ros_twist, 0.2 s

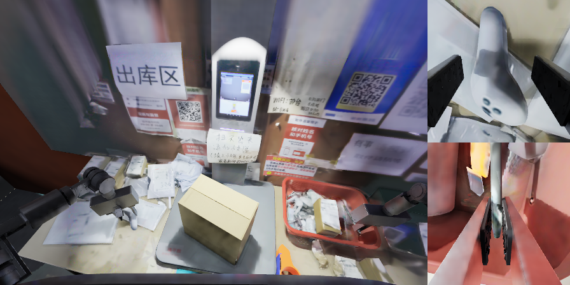R 453 -615 66, 9 10 -99, -3 -99 -11, 8. L 520 398 31, 3 -11 -99, -31 94 -12, 62. Base. Camera 61 1 924, 73 0 -68, 1 -100 0

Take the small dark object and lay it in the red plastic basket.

right_twist: {linear: {x: 0.007, y: 0.026, z: -0.168}, angular: {x: 0.00, y: 0.00, z: 0.00}}
right_gripper: {position: 0.001}
left_twist: {linear: {x: 0.013, y: -0.015, z: -0.058}, angular: {x: -0.01, y: 0.00, z: -0.07}}
left_gripper: {position: 0.062}
cmd_vel: {linear: {x: 0.000, y: 0.000}, angular: {z: 0.00}}
